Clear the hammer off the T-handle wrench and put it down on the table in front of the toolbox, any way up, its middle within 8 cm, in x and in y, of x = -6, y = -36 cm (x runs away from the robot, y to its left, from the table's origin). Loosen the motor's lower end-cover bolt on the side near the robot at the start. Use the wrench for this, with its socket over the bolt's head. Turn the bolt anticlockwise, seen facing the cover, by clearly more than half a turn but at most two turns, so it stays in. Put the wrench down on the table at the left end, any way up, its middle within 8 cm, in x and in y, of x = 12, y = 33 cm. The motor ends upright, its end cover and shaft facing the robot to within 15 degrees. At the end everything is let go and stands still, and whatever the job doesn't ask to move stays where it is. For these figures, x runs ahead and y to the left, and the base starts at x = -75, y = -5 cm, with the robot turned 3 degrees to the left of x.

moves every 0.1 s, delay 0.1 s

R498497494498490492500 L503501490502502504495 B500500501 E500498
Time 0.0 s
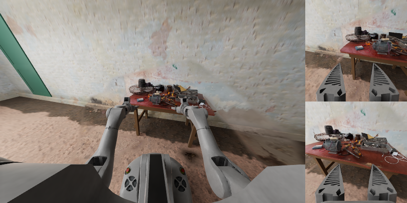C527 R567616443504544589600494499118e557593285 L448611444499541591600500501119e437594284 E500527

R496494487497480484500 L506501479504504509495
R504493484497478479500 L507505473504505511492
R507493484497478478500 L506506472504505511500
R507492485497478479500 L506506472504505511494
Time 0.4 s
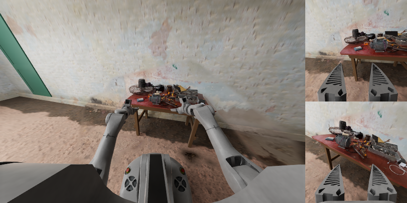C527 R562615437486550585591472531118e574592284 L452611435500535594599513495109e434597275 E500527

R508489486498478479500 L506506472504504512500
R505486488499478479500 L507506473504504512493
R504486488499477478500 L506505473504505511495
R504485488499477479500 L506505472504505511493
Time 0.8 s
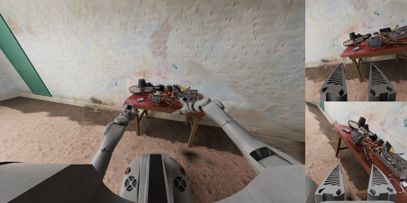C527 R560614431476559577569455556118e594585285 L455611426501530595596527491101e429598265 E500527

R505484489499477479500 L507505472504505512500
R504485490498477479500 L507505472504505511493
R503484490499477480500 L506504473504505511500
R503482491500477480500 L507505473504505511493
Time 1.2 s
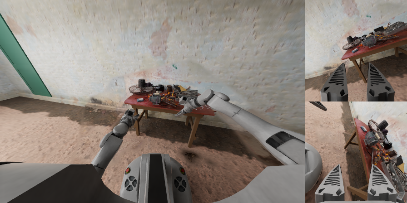C527 R559611424469570564531444577118e607572289 L458612415503524597590542487091e423598254 E500527

R501484489499477480500 L508505472504505511500
R500484488500476481500 L509505472504505512494
R499485488501475482500 L509504472504505512500
R498488485502474483491e511473508 L508504472505505511493
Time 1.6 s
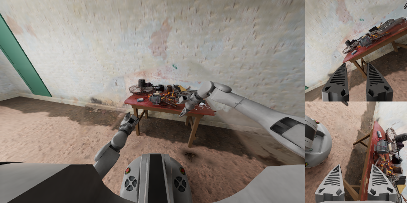C527 R558608417470580551487443581118e612562294 L461613405507518598581557484081e417595244 E500527

R498489484503473485491e511473506 L508504472505505511495
R500486484504473486488 L509505472504505511493
R498490481504473487493 L509504473504505511500
R498495480504472487488 L510504473504505511493
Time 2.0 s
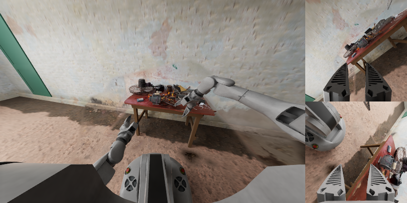C527 R555606409469585542447448567104e615553297 L464614394511512599570569484071e411591237 E500527

R499497479504471488492e507480503 L510504472504505511500
R498496479505471488487e507478504 L510504472504505511494
R499488482506472489491 L510505472504505511500
R498492480505471489487 L510504472504505511493
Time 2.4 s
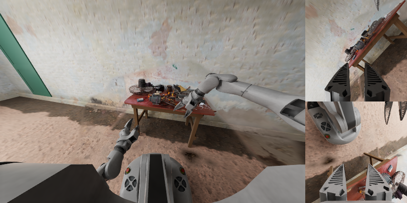C527 R554605398469589533415459531085e617547298 L467615382516507598556582485061e405586231 E500527

R497496478505471489492 L509504472504506511495
R497497478505471488487e498483509 L509504472504506511493
R496498478504471488491e498481510 L510504472504505511500
R496490482505471489487 L510505472504505511493
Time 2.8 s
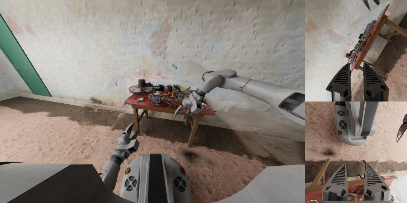C527 R553607388471592526404471497071e616543301 L470615373522504598543589487052e401581227 E500527

R496492480505471489492 L509504472504505511500
R496497477504471489487 L510505472504505511493
R495497477504470489491e501471507 L509505472503505511500
R494496477504470489487e507449502 L508505473503505511494
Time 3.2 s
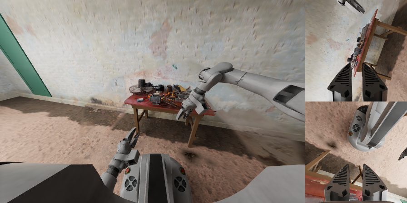C527 R551606379477595520410487458053e614537305 L474616362528501596528596491042e397577225 E500527

R496486480506470489492e509438499 L509504472504505511500
R498482491506480493500e505457498 L505503483502503506500
R498483500504491497500e502478498 L501504494
R499491504 L500501499
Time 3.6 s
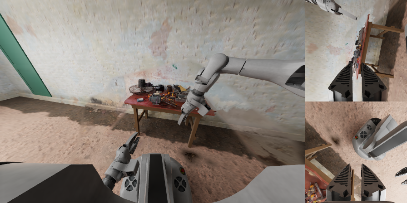C527 R550605371482597518427499432043e616523305 L476617354533500595517598494036e395573223 E500527

R500498502
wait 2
B505500500
B510500500
B515500500
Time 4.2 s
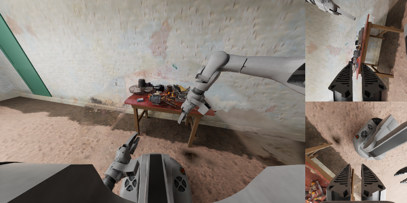C527 R550604372482597518427499431043e616521306 L476617354533501595517598494036e395573224 E500527

B519500500
B521500500
B522500500
B523500500
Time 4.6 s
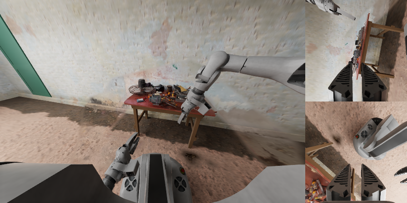C527 R548606372482597518427500431043e614522305 L474619354532501595517598494036e393574222 E500527

B523500501
B523500500
B523500500
B523500500
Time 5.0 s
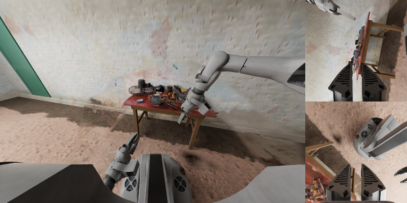C527 R549606374482597518427500431043e615523308 L475620356533500595517598494036e394575225 E500527

B522500500
B522500500
B522500500
B523500500
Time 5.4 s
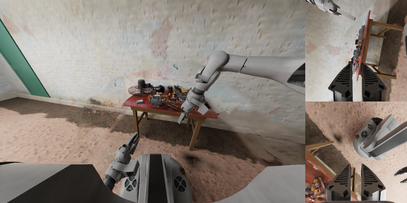C527 R547603372482597518427500432043e612520306 L473617354533500594517598494036e391572223 E500527

B523500500
B523500500
B523500500
B523501500
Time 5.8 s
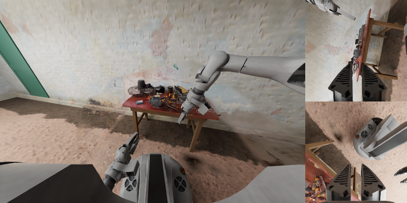C528 R549607371482597518428500431043e615524305 L475620353532500595517598494036e395576221 E500527

B523501500
B523501500
B522501500
B522501500
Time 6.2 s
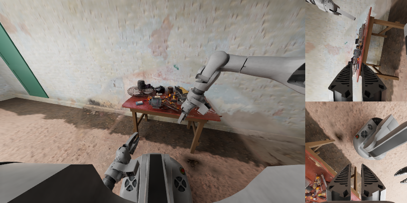C527 R549604372482597518428500431043e615521306 L475618353532500595517598494036e395573221 E500527

B522501500
B522501500
B523501500
B523501500
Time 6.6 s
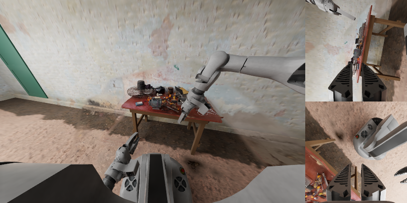C527 R551602371482597518428500431043e618519305 L478615353532500595517598494036e397571221 E500527

B523501500
B523501500
B523501500
B523501500
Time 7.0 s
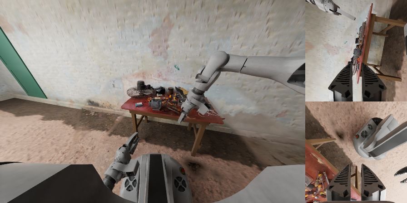C527 R551604372482597518427500431043e617521306 L477617354533500595517598494036e396573223 E500527

B523501500
B522501500
B522501500
B522501500
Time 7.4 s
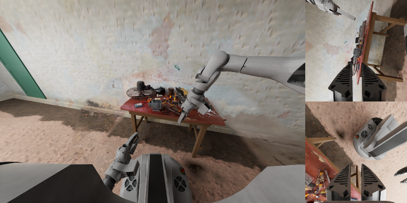C527 R546604368482597518427500431043e612521302 L472618350533500595517598494036e391573219 E500527

B522501500
B523501500
B523501500
B523501500
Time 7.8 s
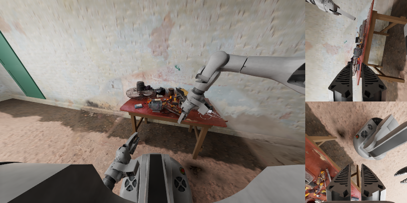C527 R545606371482597518427500431043e611523305 L471619353533500595517598494036e390575222 E500527

B523501500
B523501500
B523501500
B523501500
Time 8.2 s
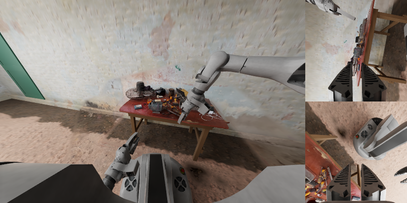C527 R550604371482597519426500432043e615521304 L476617354534500594517598493036e393572225 E500527

B523501500
B522501500
B522501500
B522501500
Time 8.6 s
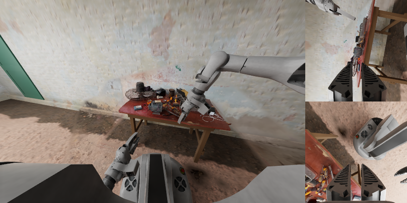C527 R551606375482597518429500430043e619523310 L478619355530500595517598494036e400575222 E500527

B522501500
B523501500
B523501500
B523501500
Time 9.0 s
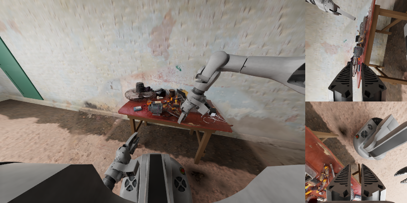C527 R550606372482597518427500431043e615523306 L476619354533500595517598494036e394574223 E500527

B523501500
B523502500
B523502500
B523502500
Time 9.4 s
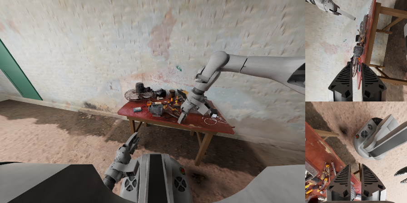C527 R546605370482597518427500432043e612522304 L472618352533500594517598494036e391573222 E500527

B523501500
B522501500
B522501500
B522501500
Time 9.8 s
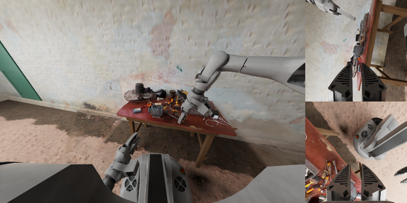C526 R548598374482597518427500431043e614515308 L474612356533500595517598494036e393567225 E500527

B522501500
B523501500
B523501500
B523501500
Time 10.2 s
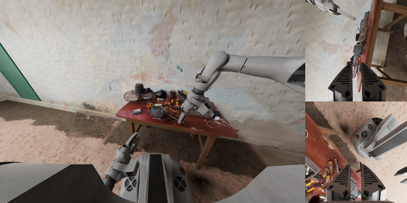C527 R551606373482597518428500431043e617523307 L477619354532500595517598494036e396575223 E500527

B523501500
B523501500
B523501500
B523501500
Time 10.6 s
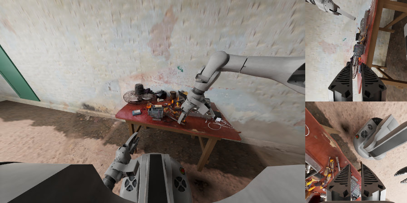C527 R554607367482597518427500432043e620524301 L480620349533500594517598494036e399575218 E500527

B522501500
B522501500
B522501500
B522501500
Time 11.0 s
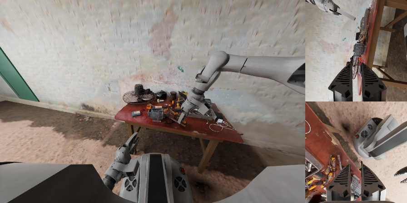C527 R554603372482597518428500431043e620520307 L480616353532500595517598494036e400572222 E500527

B523502500
B523502500
B523502500
B523501500
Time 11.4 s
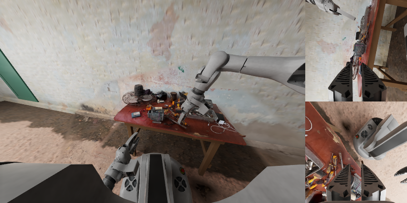C527 R549606370482597518428500431043e615522304 L475619352532500595517598494036e394574220 E500527

B523501500
B523501500
B523501500
B523501500
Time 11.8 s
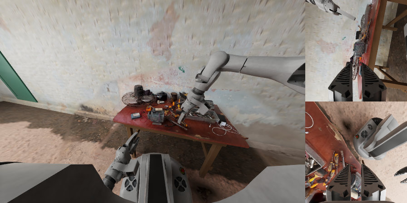C527 R549606372482597518428500431043e615523306 L475620354532500595517598494036e394575223 E500527

B522501500
B522501500
B522501500
B522501500
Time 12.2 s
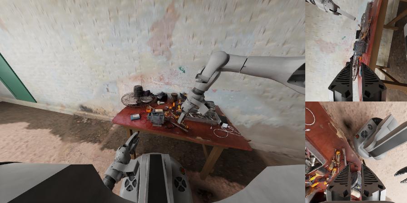C527 R548610373482597518428500430043e614527308 L474623354531500595517598494036e395578222 E500527

B523501500
B523501500
B523501500
B523501500
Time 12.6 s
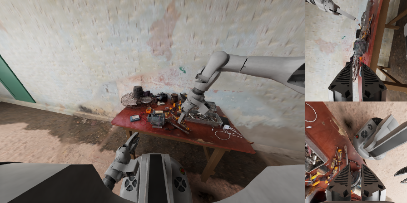C527 R550606372482597518427500432043e616522306 L476619354533500594517598494036e395574223 E500527

B523501500
B523501500
B523502500
B523502500
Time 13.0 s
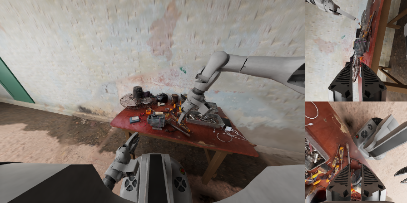C527 R550602371482597518427500431043e615519305 L476615352532500595517598494036e395571221 E500527

B522502500
B522501500
B522501500
B522501500
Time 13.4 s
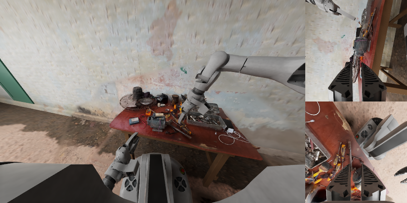C527 R550606369482597518428500431043e616523303 L476619350532500595517598494036e396575219 E500527

B523501500
B523501500
B523501500
B523501500
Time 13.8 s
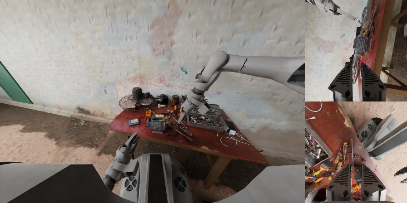C527 R550602374482597518427500432043e615519308 L476616356533500594517598494036e394571226 E500527

B523501500
B523501500
B523501500
B523501500
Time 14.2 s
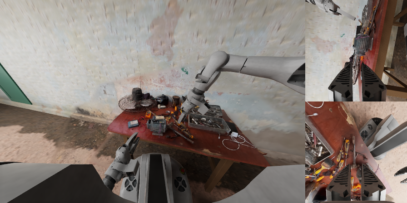C527 R553599372482597518428500431043e619516306 L480613353532500595517598494036e399568222 E500527

B522501500
B522501500
B517501500
B512501500
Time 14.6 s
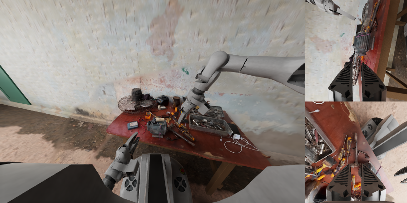C527 R549605371482597518427500431043e615522305 L475618353533500595517598494036e394573222 E500527

B508501500
B505501500
hold
hold
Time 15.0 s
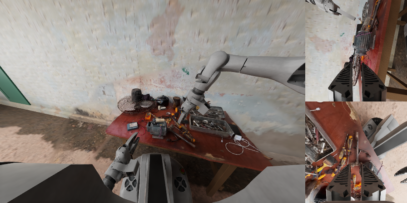C527 R549603372482597518428500431043e615520306 L475616353532500595517598494036e395572222 E500527

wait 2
R498515500
R496530500500499500500
R495538498
R494539497499499501500e502509497
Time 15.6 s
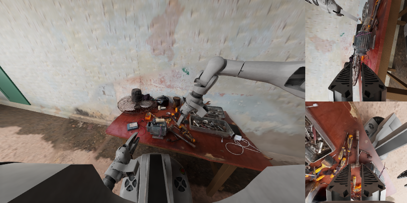C527 R548611373482597519428500430043e615523306 L475616353532500595517598494036e395572222 E500527

R494539498e502507497
R493528502501499501500
R493526502
R495527499
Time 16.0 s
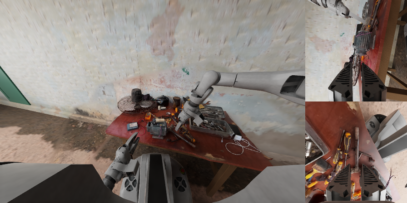C527 R546623373481596519429500430043e615527305 L475616353532500595517598494036e395572222 E500527

R496523500
R497517500e498498502
R498513500e498495503
R496504508
